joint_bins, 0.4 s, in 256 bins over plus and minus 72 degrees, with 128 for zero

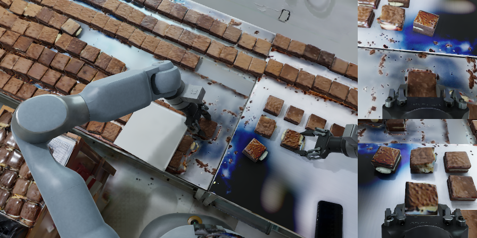R joints -105 -10 53 99 50 -9 -49, 419 -313 15, 20 55 -81, 94 -34 0, 64. L joints 137 57 -88 -88 -56 14 53, 442 -1 15, -19 -49 -85, -96 29 4, 55. Camera 110 66 1070, 32 3 -95, 9 -100 0

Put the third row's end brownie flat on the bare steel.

128 128 128 128 128 128 128 155 126 128 127 127 127 130 130 128
